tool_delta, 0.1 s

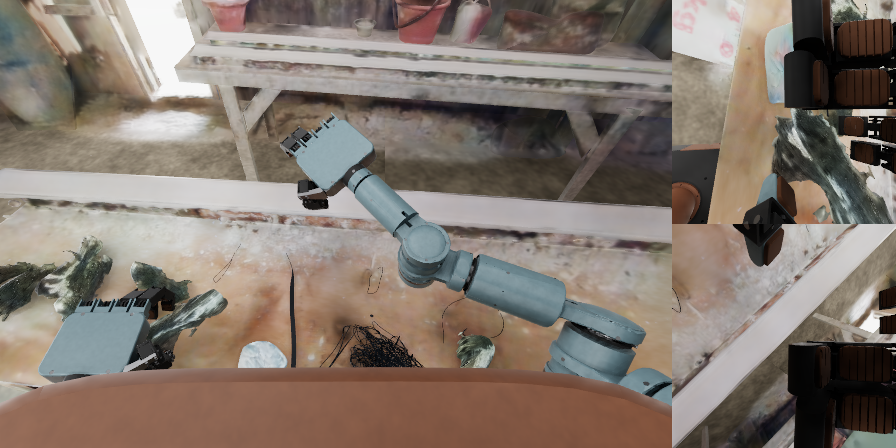R -35 432 471, 12 95 29, 24 26 -94, 114, tips -77 -53 121, -111 -181 110, -86 -194 106, -14 -82 62, 6 -92 53. L -311 563 206, -1 100 0, -41 0 91, 68, tips -75 70 111, -91 158 115, -60 153 113, -12 81 58, 8 92 52. Base. Head 0 50. Camera 679, 0 77 64, 100 0 0

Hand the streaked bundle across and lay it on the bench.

R500500500500500500502t500500500i500500500m500500500r500500500l500500500 L500500495500499500449i500500500m500500500r500500500l500500499 B500500500
